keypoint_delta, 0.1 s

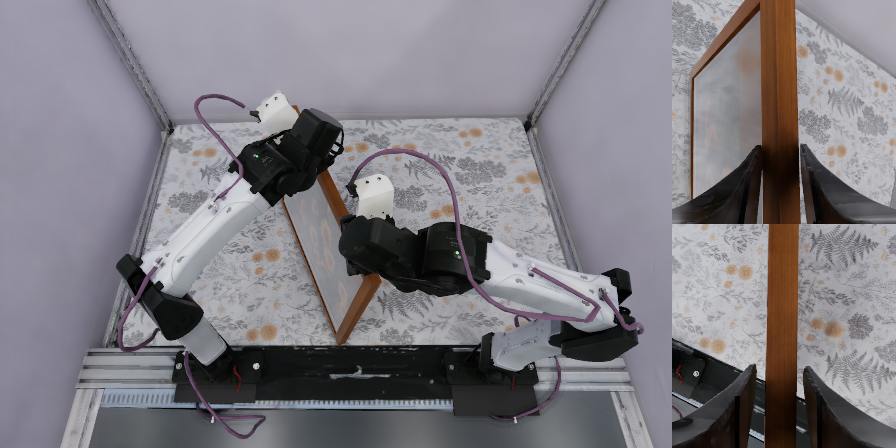R 23 637 312, -38 62 69, 92 14 38, 36. L -59 628 508, -6 55 83, 85 -41 34, 28. Camera 959, -2 87 49, 100 2 0

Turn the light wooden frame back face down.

R501498498533501518466491491 L500500499494505497503499500
